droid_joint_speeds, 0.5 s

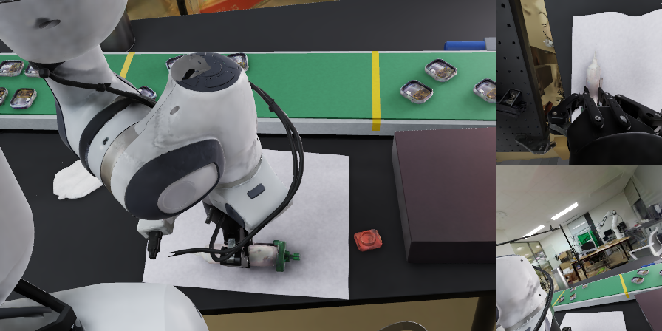R joints 14 12 -17 -164 43 174 46, 318 -78 23, 0 0 -100, 100 -3 0, 26. Camera -123 -204 748, 63 14 -76, 9 -99 -11

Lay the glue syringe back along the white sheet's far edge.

[0.17, 0.00, -0.34, 0.23, -0.46, -0.25, 0.30, 1.00]
